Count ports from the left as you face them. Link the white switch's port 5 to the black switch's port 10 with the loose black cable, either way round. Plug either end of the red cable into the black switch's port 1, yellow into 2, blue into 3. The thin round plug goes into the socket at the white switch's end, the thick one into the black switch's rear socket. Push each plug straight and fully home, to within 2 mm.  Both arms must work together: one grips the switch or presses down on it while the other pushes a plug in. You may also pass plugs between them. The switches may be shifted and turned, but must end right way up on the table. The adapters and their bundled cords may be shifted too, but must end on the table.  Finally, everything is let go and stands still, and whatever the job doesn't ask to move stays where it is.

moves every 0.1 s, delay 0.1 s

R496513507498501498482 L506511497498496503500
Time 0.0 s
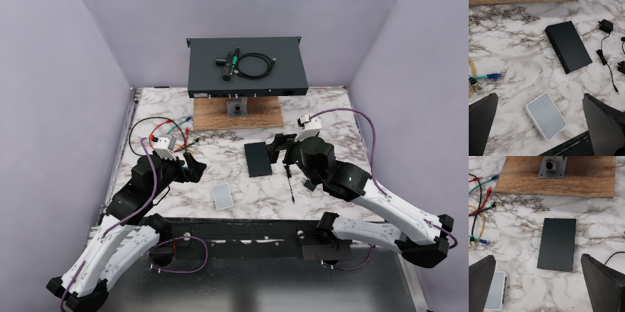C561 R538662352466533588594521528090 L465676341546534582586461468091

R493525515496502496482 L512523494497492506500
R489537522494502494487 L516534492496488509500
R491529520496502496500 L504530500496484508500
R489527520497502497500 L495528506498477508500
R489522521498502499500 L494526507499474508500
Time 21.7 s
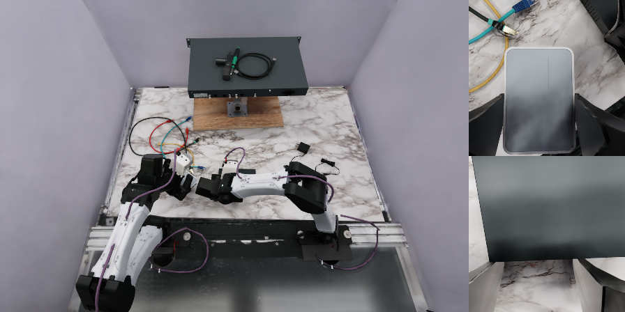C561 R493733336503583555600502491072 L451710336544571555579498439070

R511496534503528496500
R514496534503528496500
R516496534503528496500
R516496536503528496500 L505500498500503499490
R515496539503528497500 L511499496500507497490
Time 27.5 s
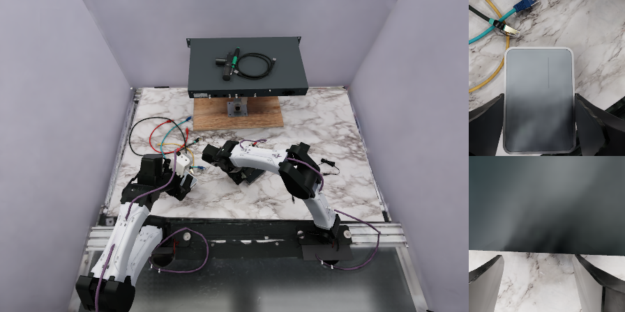C561 R502728358526586544563519425072 L451710336543571555579499439070

R498472508517502524464 L530501497501515498490
R512473508512504519475 L538501497501520497490
R522474509507506515500 L538503497500519496490
R529477509504507511500 L532503499500516496490
R536482508500507508500 L532501499501516495490
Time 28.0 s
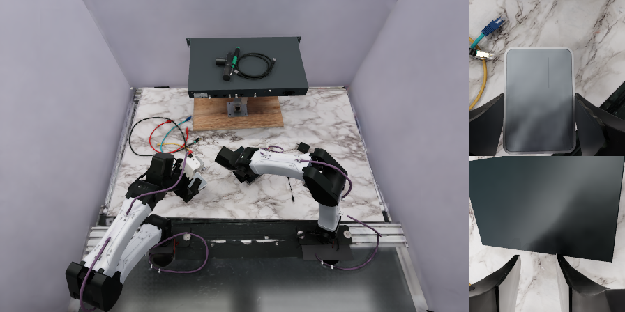C561 R509723358514584553556537426036 L461710335554570546566499425070

R538486503497506507500 L534501497501517495490
R540489498496505506500 L535500497501518495490
R526491497497503506500 L526500498501513496490
R527492494496502505500 L525499498501513496490
R530493494495502504500 L527497498502515495490
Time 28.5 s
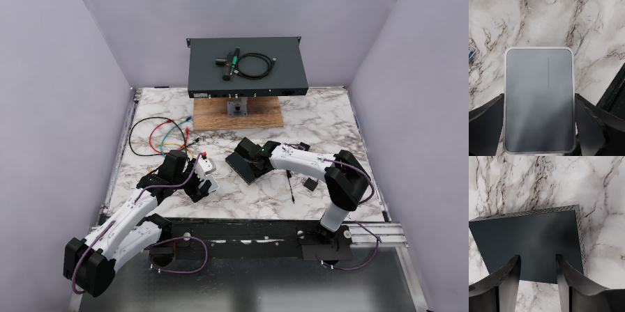C561 R524720361517586548545537419036 L471712335563569535552495415070

R540494493493503503500 L533497497502518495490
R530493495495501504500 L526497498502515496490
R529493494495501504500 L527496498503516496490
R531495492494500503500 L528495498503517495490
R540496492493502503500 L534496496503520495490
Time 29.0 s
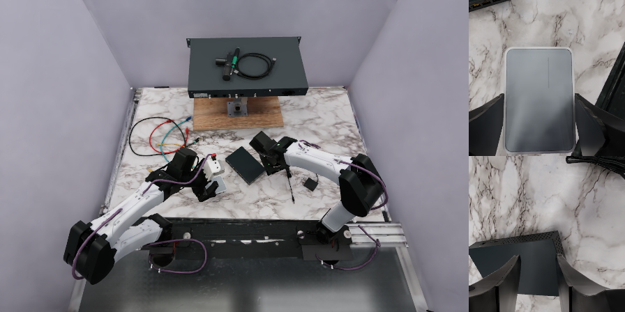C561 R537718361520589541538532413036 L480712335569568524539493408070

R530496493495501503500 L526497496503516496490
R529496492495500503500 L526497496503516495490
R529497491495499503500 L527496496503517495490
R538498491494501503500 L533496496502520495490
R529497493496500503500 L526497495502516495490
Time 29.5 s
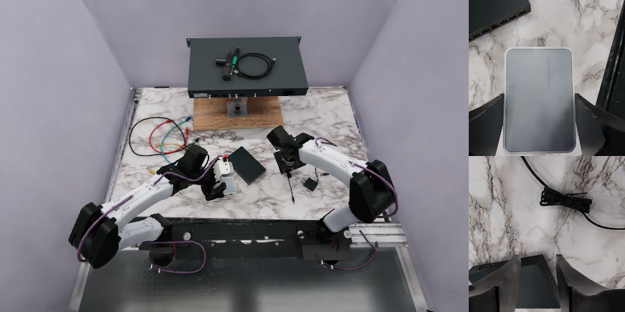C561 R552717360522592533531525408036 L490713334574566512522493403070

R528496492496500503500 L526496494502516495490
R528497492495499503500 L527496493502517494490
R537498492493501503500 L532498492502520495490
R529498493495500502500 L525499493501517496490
R527498492495499502500 L524498493501517495490
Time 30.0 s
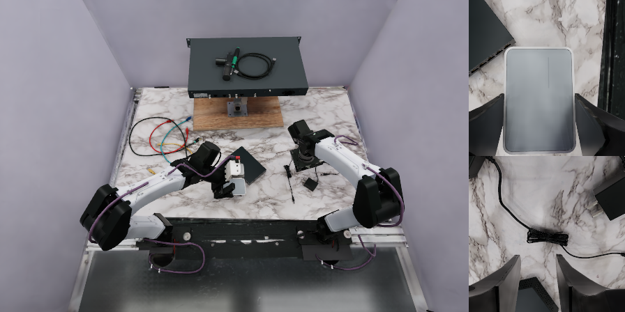C561 R567716360525594524523519404036 L500713334577563500505493400070

R527497492496498503500 L525497492501518495490
R536496494495500503500 L531498491501521494490
R527496496498500503500 L524499490501517495490
R525495496498499503500 L523499490501517495490
R525494498498498503500 L524499490500517495490
